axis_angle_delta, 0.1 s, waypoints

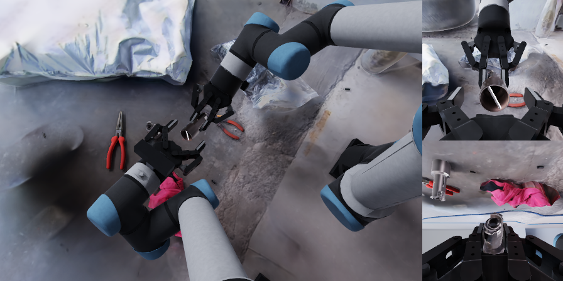R 464 -46 176, 0 90 -44, -100 0 0, 24. L 464 -1 194, 0 -90 -44, -100 0 1, 85. Camera 334 71 860, 11 -14 -98, -79 -61 0

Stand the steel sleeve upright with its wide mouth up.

right position: 0.0 0.0 0.1; rotation: -0.95 0.24 -0.21 0.4; gripper: 0.0
left position: 0.0 0.1 0.1; rotation: -0.93 -0.29 0.22 0.1; gripper: 2.4
